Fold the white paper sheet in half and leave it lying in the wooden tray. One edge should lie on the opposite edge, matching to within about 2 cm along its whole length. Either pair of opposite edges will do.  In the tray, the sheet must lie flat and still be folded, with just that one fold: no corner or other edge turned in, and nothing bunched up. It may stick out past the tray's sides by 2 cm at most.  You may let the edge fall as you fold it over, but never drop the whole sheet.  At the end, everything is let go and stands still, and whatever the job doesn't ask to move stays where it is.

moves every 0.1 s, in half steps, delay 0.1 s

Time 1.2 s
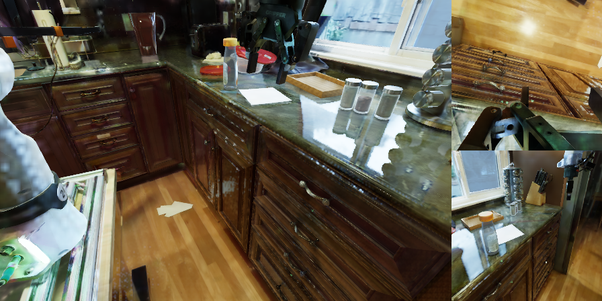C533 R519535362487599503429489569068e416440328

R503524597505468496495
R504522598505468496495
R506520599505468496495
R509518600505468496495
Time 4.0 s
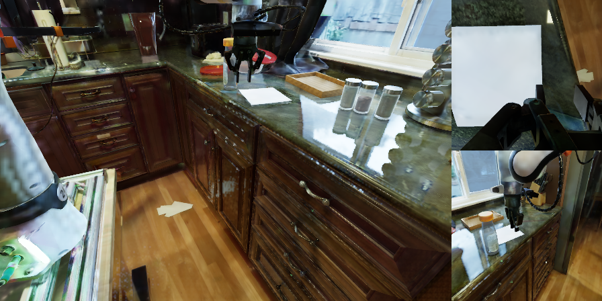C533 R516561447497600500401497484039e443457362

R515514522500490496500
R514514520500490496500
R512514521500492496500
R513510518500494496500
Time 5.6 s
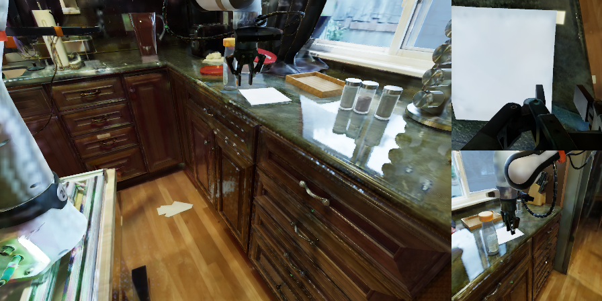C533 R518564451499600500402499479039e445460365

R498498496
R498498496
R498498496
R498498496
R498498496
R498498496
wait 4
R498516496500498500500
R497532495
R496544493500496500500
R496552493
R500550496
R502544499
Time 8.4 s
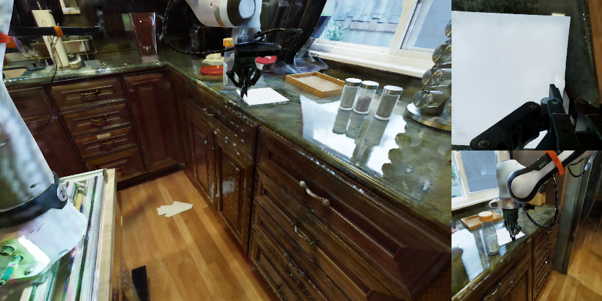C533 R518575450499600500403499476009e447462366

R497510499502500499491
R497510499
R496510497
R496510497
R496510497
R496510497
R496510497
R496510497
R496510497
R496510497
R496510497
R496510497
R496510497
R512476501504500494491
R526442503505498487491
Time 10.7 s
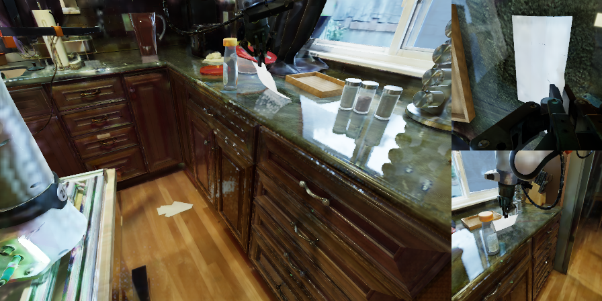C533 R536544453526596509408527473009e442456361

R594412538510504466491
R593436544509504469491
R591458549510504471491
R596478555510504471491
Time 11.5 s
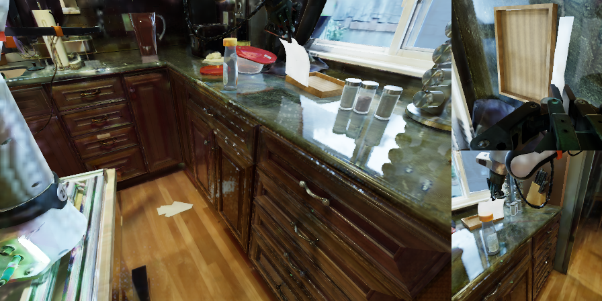C533 R560531462552584517421555473009e446461365

R558492541507506483491
R554490538508506485491
R548492534507506488491
R544492530507506488491
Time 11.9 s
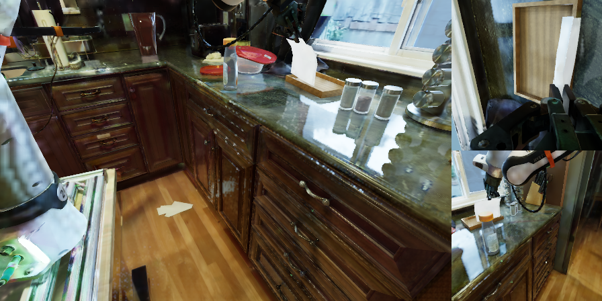C533 R568531467559579519425561474009e449466369

R537492526506506490491
R534494524506506490491
R531494523505506493491
R531494523505506493491
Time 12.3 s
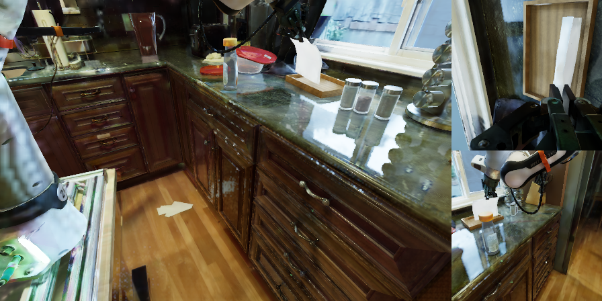C533 R571531468561577520428564475009e451468371

R530492521505506493491
R525494519505506493491
R519494515506506495491
R513494514505506497491
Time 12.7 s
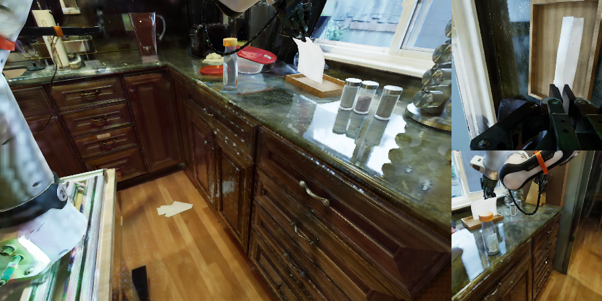C533 R574531470563575520430566475009e452470372

R512494510505506497491
R512492510505508497491
R511494508504508498491
R509496509504506498491
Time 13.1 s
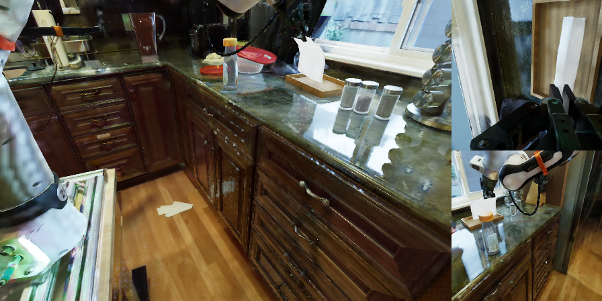C533 R574530470564574521430567476009e452471372

R505500506
hold
hold
hold
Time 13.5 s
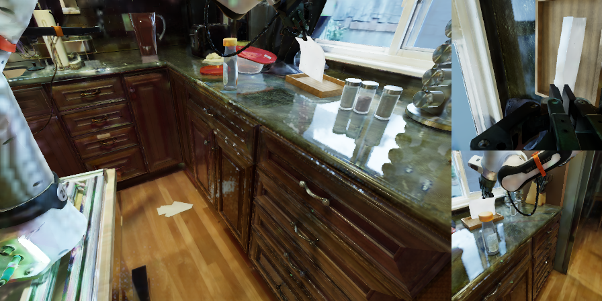C533 R575530472565573521430568479009e453472373

R497498495
R497500495
R496500495
R496500497
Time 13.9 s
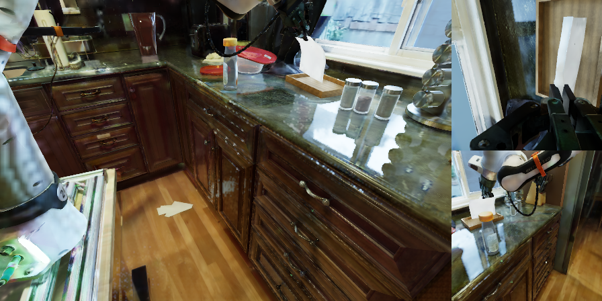C533 R576530472565573520430568479009e453473373

R496500497
R496498497
hold
hold
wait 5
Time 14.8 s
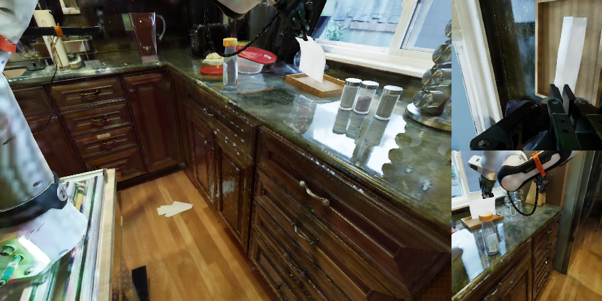C533 R575530472565573520430568479009e453473373

hold
R509530500500496500491
R519560502500494500491
R521562501500494500491
R536576509502492499491
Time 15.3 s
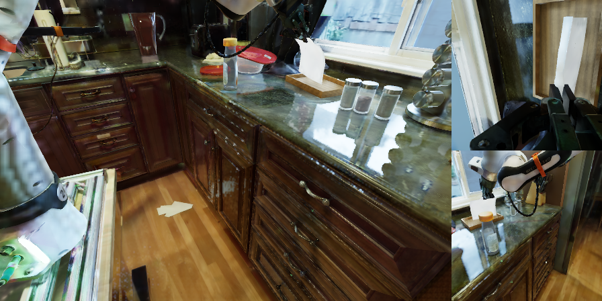C533 R576534471564574519429567478009e454474374

R550580516502492499491
R549562518503492496491
R555564526505492496491
R561568533505492496491
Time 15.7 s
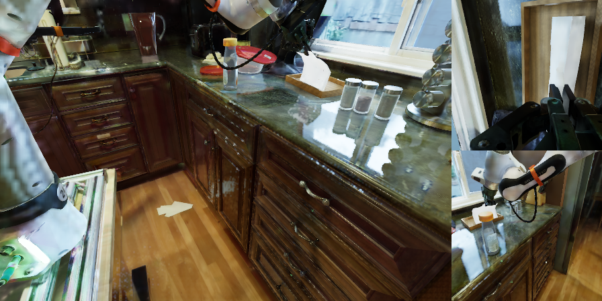C533 R579543470563575518429566477009e457478375

R553556532505492497491
R549564532505492497491
R541566529507494496491
R536566527507494496491
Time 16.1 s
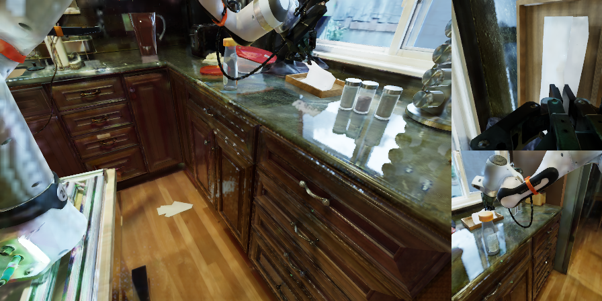C533 R583552472564575518429566476009e460486378

R529548524508494498491
R525542519508494498491
R523534515507496496491
R520532514507496496491
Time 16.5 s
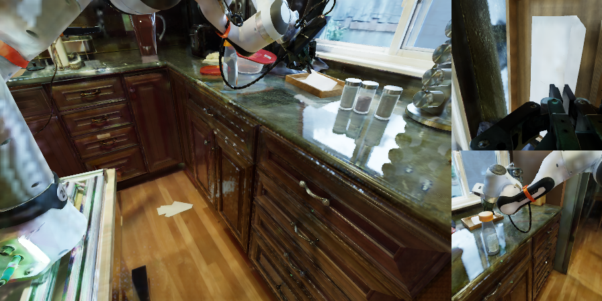C533 R585560473563575518429566475009e462492379

R518530514507496496491
R516528514508496498491
R516528514508496498491
R515526513508498498491
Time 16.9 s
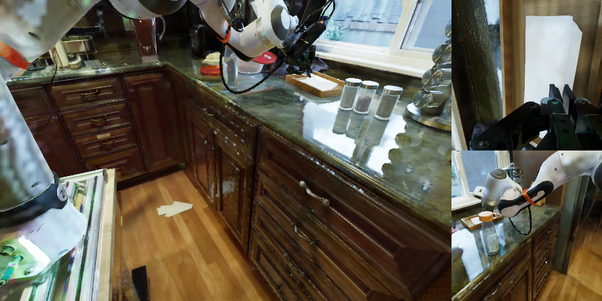C533 R585563473563575519429566475009e463494380

R515526513507498496491
R517522512507498496491
R517516512509498496491
R515512513509498496491
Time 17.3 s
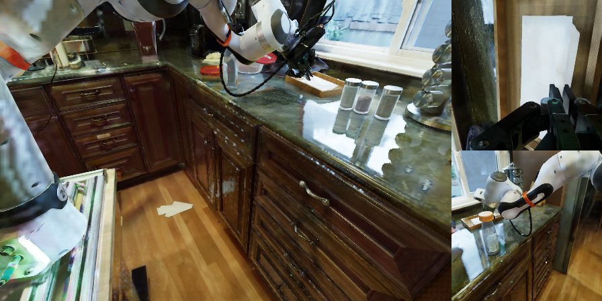C533 R585566473563575519429566474009e463495380

R515508513508498498491
R513508514508498498491
R513508514508498498491
R512508512508500498491
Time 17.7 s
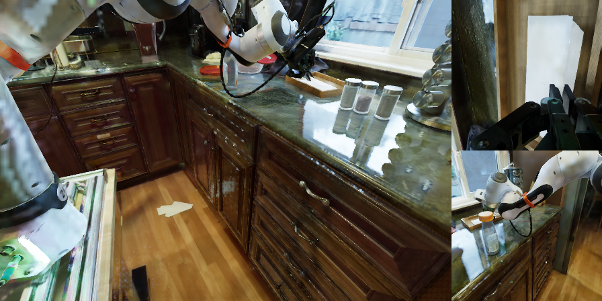C533 R586566474564574520430567474009e464496380

R510508506
R508504503
R505500502
hold
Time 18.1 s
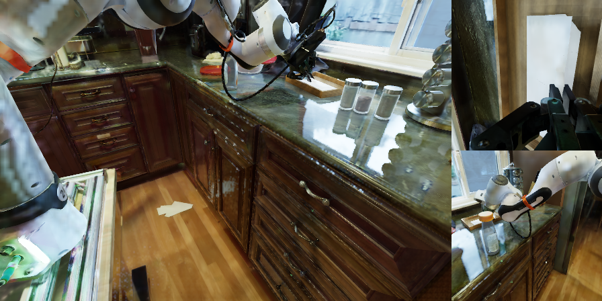C533 R587568474564573522430568477009e465499380

R498496501
R497498499
R496500497
R496502497
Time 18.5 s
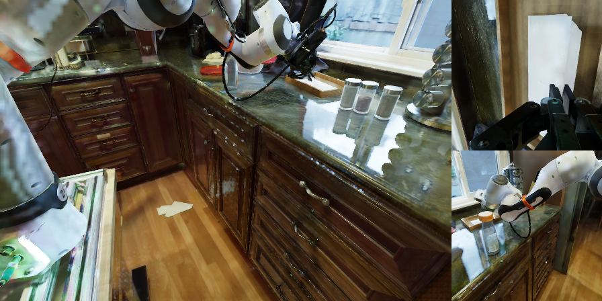C533 R588567475564573523430568477009e465499380

R496502497
R496500497
R496502497
R496502497
R496500497
R496500497
R496502497
R496502497
R496502497
R496500497
R496500497
R496500497
R497498499498498501519
R497496499498498501519
R497492499498500501519
R497488499498500501510
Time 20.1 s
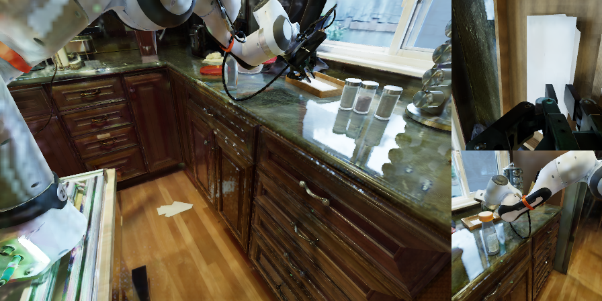C533 R587567475564573523431568476027e465498380

R484466494498500501508
R472444489498500501507
R461408484498500501523
R455378480498500501517
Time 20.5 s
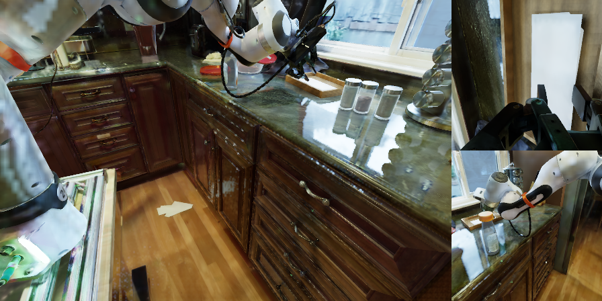C533 R586561475564573523431568476038e463493379

R450360475498502501532
R447356470496502502522
R458402474497500504517
R470450479497500504512
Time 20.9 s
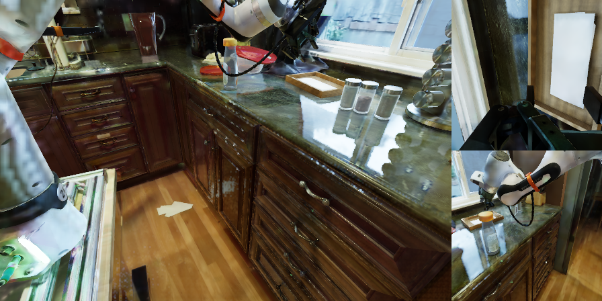C533 R580539473565572523431569477068e458481376

R480492487
R488514495
R493516499
R497508504
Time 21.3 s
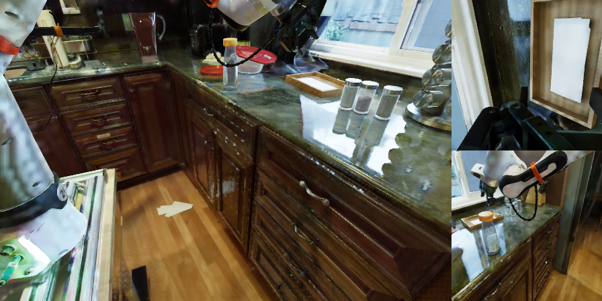C533 R578538471564574522430568477070e455476374

R500498504
R503494505
R504494503
R504494503
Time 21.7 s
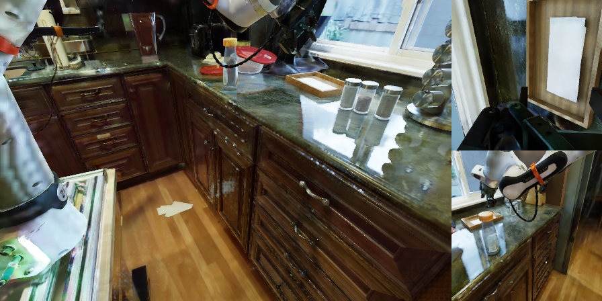C533 R577539471564574522430567476070e455476374

R505494502
R505496502
R504498500
R504498500
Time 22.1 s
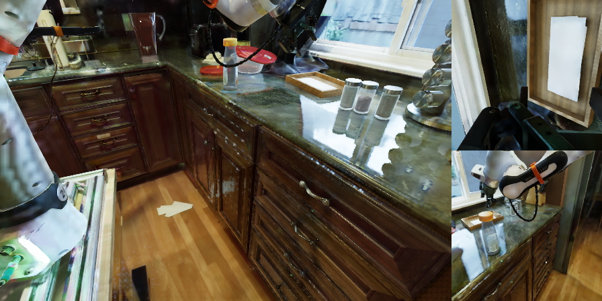C533 R578539471564574522430567476070e455476374

R504498503
R504498503
hold
hold
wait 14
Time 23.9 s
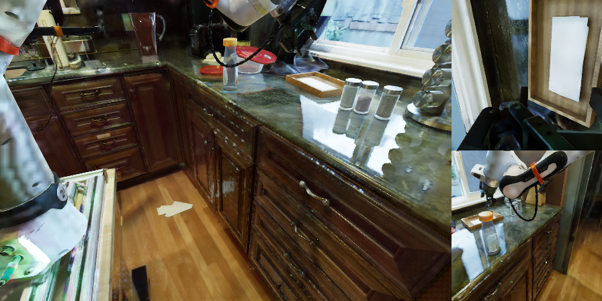C533 R578538471564574522430568476070e456476374

hold
hold
hold
hold
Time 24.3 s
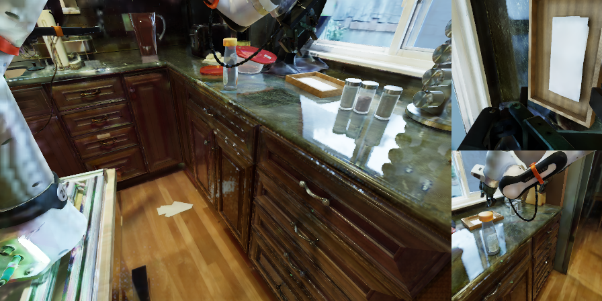C533 R578538471564574522430568476070e456476374

done
